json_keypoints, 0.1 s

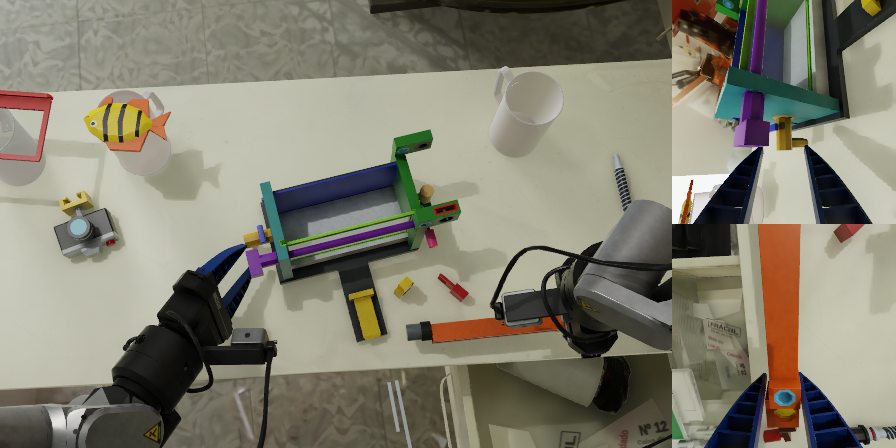R 323 -277 50, -3 -3 -100, 99 11 -3, 31. L 391 165 62, 81 -46 -37, -49 -17 -85, 40. Camera 138 31 1125, 28 1 -96, 2 -100 0
{"right": {"points": [326.5, -273.7, 169.6, 297.7, -280.1, 50.5, 348.6, -274.6, 48.9]}, "left": {"points": [293.7, 220.0, 107.4, 375.7, 160.1, 36.7, 405.4, 170.4, 88.2]}}

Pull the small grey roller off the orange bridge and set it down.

{"right": {"points": [329.6, -274.1, 174.5, 312.6, -276.7, 54.7, 343.9, -273.3, 54.3]}, "left": {"points": [292.7, 223.2, 115.6, 372.7, 161.3, 44.1, 403.7, 171.7, 96.2]}}
